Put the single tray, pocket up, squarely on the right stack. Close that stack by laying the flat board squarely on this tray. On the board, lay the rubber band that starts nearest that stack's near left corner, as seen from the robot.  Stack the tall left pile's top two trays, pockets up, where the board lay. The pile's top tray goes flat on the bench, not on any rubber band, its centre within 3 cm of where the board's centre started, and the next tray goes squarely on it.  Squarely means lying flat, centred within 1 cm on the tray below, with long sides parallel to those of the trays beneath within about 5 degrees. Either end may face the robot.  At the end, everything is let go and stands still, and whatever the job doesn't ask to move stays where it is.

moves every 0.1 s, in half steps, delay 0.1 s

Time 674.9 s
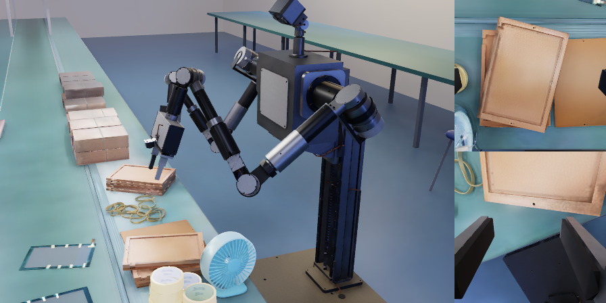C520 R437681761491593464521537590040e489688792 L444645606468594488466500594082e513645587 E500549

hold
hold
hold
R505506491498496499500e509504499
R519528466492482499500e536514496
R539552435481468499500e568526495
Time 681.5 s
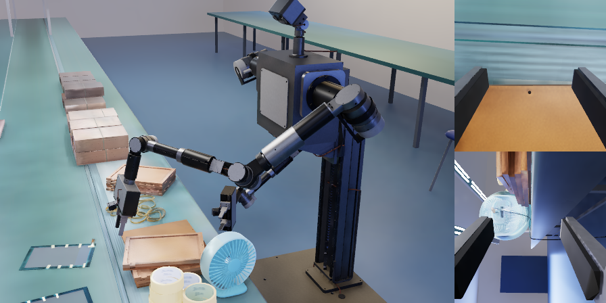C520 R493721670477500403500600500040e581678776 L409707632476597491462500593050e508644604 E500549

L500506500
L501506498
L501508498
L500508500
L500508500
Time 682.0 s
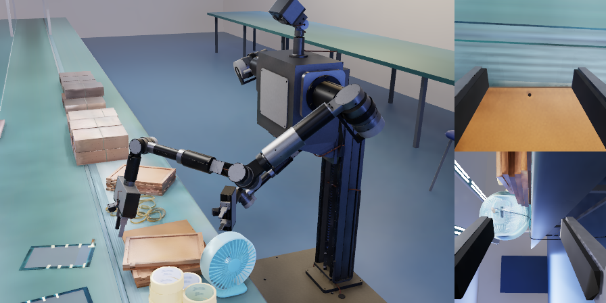C520 R493721670477500403500600500040e581678776 L409709632476597491462500592050e509645604 E500549

L500506500
L500506500
L501506498
L501506498
L500506500
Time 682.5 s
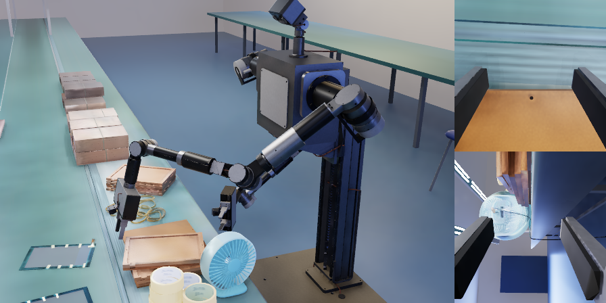C520 R493721670477500403500600500040e581678776 L409711632476597490462500592050e509645605 E500549

L500508500
L500508500
L501506498
L501504498
L500506500
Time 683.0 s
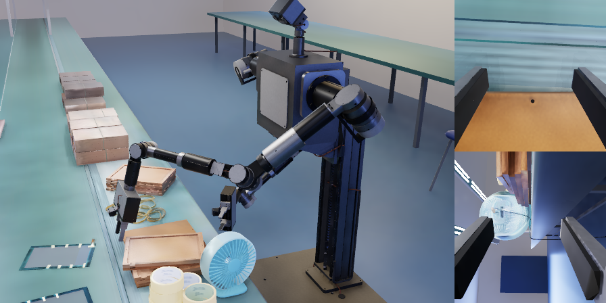C520 R493721670477500403500600500040e581678776 L409712632476597490462500592050e509646605 E500549

L498506499
L500508500
L500508500
L501506498
L501506498
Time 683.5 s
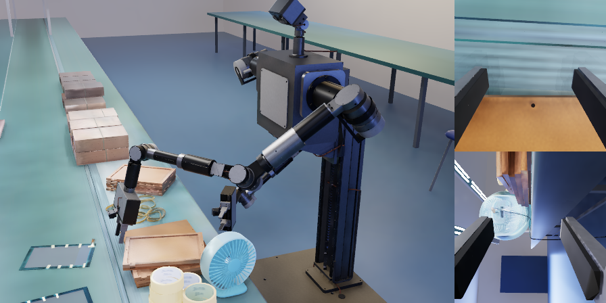C520 R493721670477500403500600500040e581678776 L409714632476597490461500592049e509646605 E500549

L500506500
L500506500
L500506500
L500508500
L500508500
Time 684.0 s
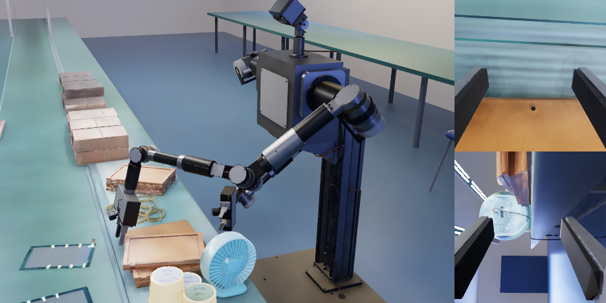C520 R493721670477500403500600500040e581678776 L409716632476597490461500592049e509646605 E500549

L501506498
L500506500
L500506500
L500506500
L500508500
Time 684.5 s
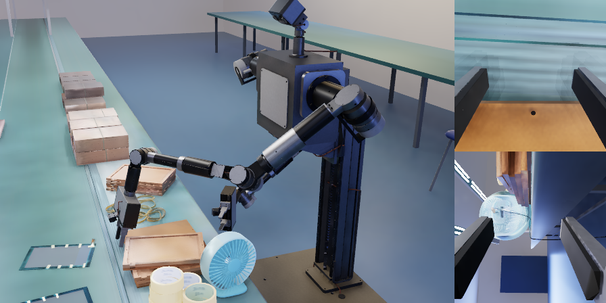C520 R493721670477500403500600500040e581678776 L409718632476597490461500592049e510647606 E500549

L503508499
L503506499
L500506500
L500506500
L500506500
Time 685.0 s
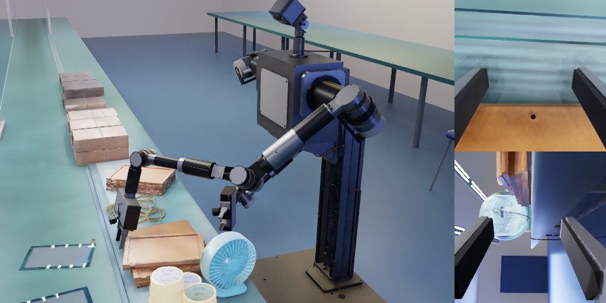C520 R493721670477500403500600500040e581678776 L409720632476597490461500592049e510647606 E500549

L500506500
L500506500
L501508498
L501506498
L500500500
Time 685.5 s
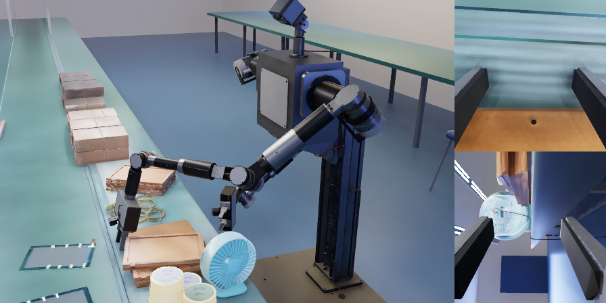C520 R493721670477500403500600500040e581678776 L409721632476597490461500592049e510648606 E500549

L500500500
hold
L501500498
L503498499
hold
L508496503
L515494506
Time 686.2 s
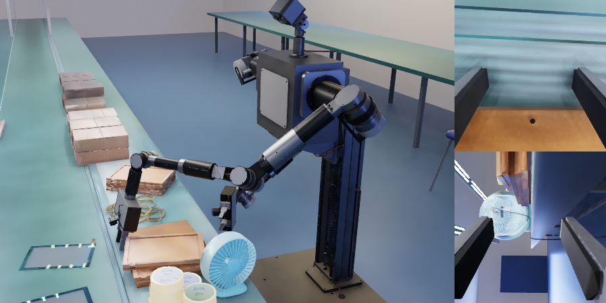C520 R493721670477500403500600500040e581678776 L410720632476597491462500592049e511649606 E500549

L521498508
L524500509
L524500509
L524502509
L526502510
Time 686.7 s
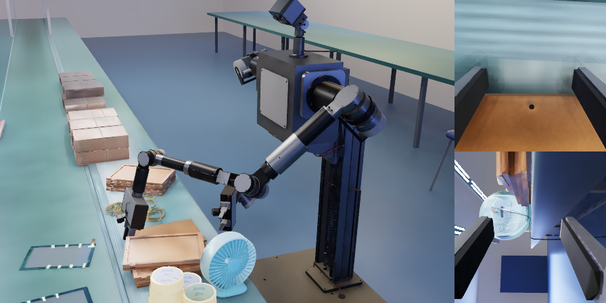C520 R493721670477500403500600500040e581678776 L416720635476597490462500592049e514653603 E500549

L526502510
L521502508
L521500508
L524500509e518526502
L526502510e521528506
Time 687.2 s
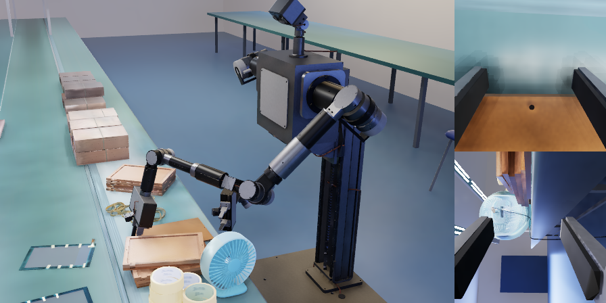C520 R493721670477500403500600500040e581678776 L422720637476596490462500592049e518658602 E500549

L527502512
L526500510
L524500509
L521502508
L523502508
